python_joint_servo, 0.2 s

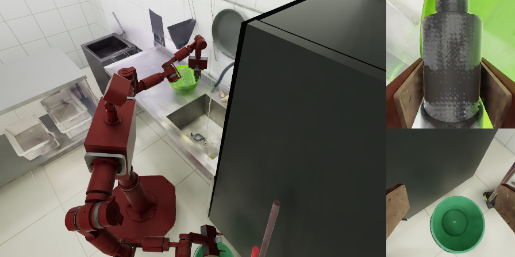R joints 118 -77 -87 -78 18 52 -10, 571 -396 79, 69 1 -72, 4 -100 2, 74. L joints -7 48 -54 -41 -45 119 114, 503 732 401, -1 -1 -100, -98 19 1, 38. Base. Camera 403 -632 1360, 3 64 -77, 100 -5 0
right.servo_j([2.058, -1.338, -1.518, -1.357, 0.307, 0.907, -0.178])
right.gripper.move(0.074)
left.servo_j([-0.129, 0.846, -0.949, -0.719, -0.787, 2.077, 1.998])
left.gripper.move(0.038)
base.move(0.000, 0.000, 0.000)

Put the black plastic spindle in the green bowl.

left.servo_j([-0.120, 0.844, -0.952, -0.724, -0.787, 2.076, 1.997])
left.gripper.move(0.025)
